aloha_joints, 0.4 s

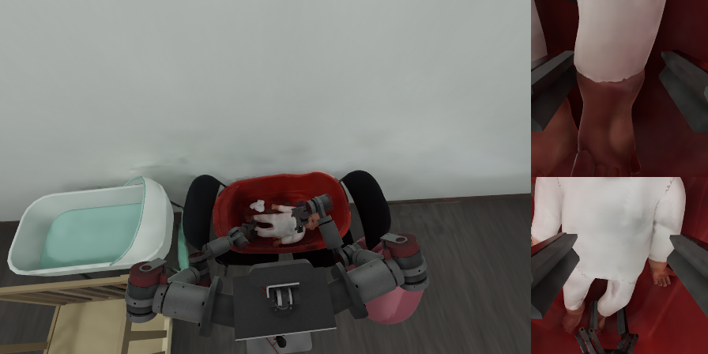R joints 128 -105 -83 -71 -9 96 99, 385 -152 199, 17 10 -98, -98 -12 -18, 63. L joints 49 109 -23 -14 -34 26 52, 419 74 23, 28 -31 -91, -87 31 -38, 58. Camera -114 37 1628, 49 -3 -87, -10 -99 -2
[0.863, 1.909, -0.402, -0.239, -0.593, 0.460, 0.900, 0.70, 2.230, -1.828, -1.447, -1.244, -0.161, 1.675, 1.721, 0.76]

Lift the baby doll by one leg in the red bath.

[0.860, 1.924, -0.397, -0.226, -0.594, 0.450, 0.897, 0.70, 2.230, -1.828, -1.447, -1.244, -0.161, 1.675, 1.721, 0.77]
